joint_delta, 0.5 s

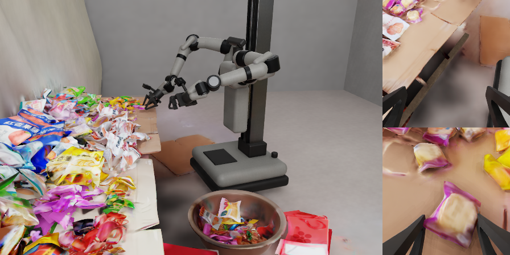R joints -101 37 -123 -93 126 -15 19, 503 -191 25, 77 4 -63, 6 -100 1, 57. L joints -60 91 -57 -114 59 5 -54, 423 217 139, 29 -77 -57, -94 -35 0, 89. Camera 901 1768 613, -31 -88 -34, -94 33 0

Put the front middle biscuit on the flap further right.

R500495503502501496498496
